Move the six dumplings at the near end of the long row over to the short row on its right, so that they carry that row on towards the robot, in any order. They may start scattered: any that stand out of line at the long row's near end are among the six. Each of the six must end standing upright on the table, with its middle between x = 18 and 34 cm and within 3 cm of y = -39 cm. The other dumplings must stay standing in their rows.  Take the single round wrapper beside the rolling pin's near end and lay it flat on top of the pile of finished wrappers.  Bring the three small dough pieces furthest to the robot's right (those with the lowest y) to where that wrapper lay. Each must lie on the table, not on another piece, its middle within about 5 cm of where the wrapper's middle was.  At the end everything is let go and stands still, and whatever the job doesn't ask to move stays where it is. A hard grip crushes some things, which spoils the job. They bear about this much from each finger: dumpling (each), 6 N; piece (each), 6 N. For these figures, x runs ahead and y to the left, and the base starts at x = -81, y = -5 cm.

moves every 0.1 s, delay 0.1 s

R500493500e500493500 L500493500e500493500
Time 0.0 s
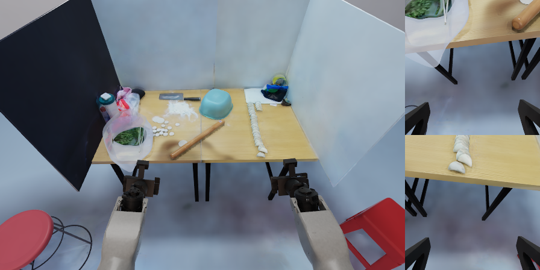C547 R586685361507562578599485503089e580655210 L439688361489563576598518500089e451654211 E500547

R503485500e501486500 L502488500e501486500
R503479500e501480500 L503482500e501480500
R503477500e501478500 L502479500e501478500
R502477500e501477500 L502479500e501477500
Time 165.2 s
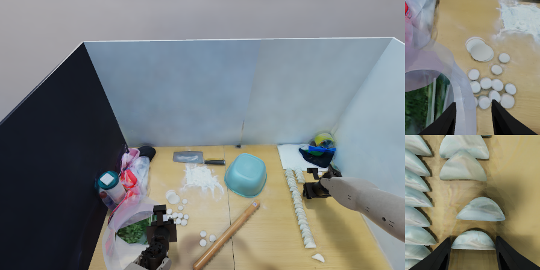C547 R633727366499597525600500502050e637610265 L466699326493564576600500509035e425640188 E500547

R501500502
R501502500
R501503499
R501502500
R500502499
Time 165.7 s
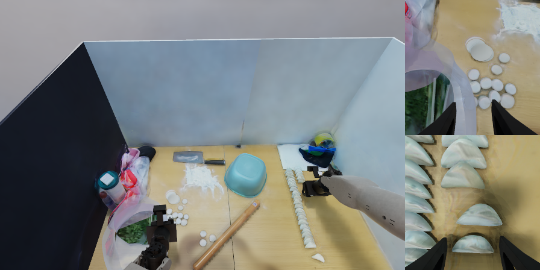C547 R633726368499597526600500501054e638609266 L466699326493564576600500509035e425640188 E500547

R500502500
R500502500
R499502500
R499502499
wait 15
R501501500
R502500501
R503498500
R503495500
R504491501
R503489501
R501487498
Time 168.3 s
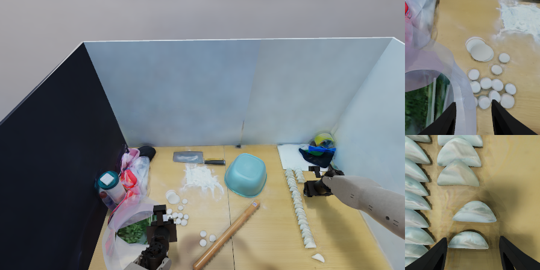C547 R634724367500597526600500502054e639608265 L466699326493564576600500509035e425640188 E500547

R500486497
R500488487500503500509
R500493475500505500509
R498500463499505500505
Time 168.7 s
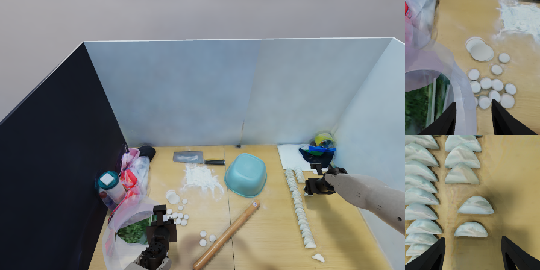C547 R633718366500596527600500499060e644606261 L466699326493564576600500509035e425640188 E500547

R498504458499505500500e523493473
R497504462499505500500e519493477
R496501466499505500500
R495499467500506500500
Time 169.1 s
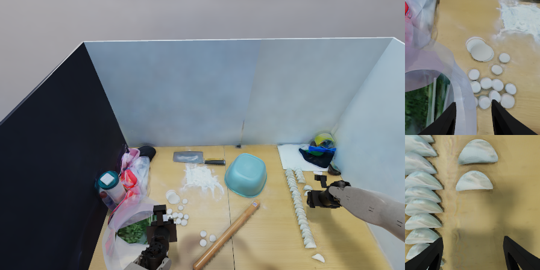C547 R632719350503597525600499491062e652603251 L466699326493564576600500509035e425640188 E500547

R492500464500506501500
R492503460500505500500
R493503460500505500500
R491501462499506501500
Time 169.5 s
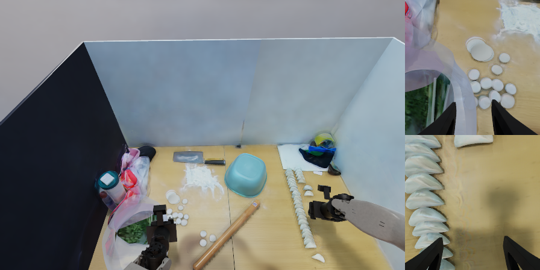C547 R628719335505596526598500482062e658601241 L466699326493564576600500509035e425640188 E500547

R495500477499504500500
R495500478500503500500e505501483
R492500474501505500500e506500480
R487503461500506501500
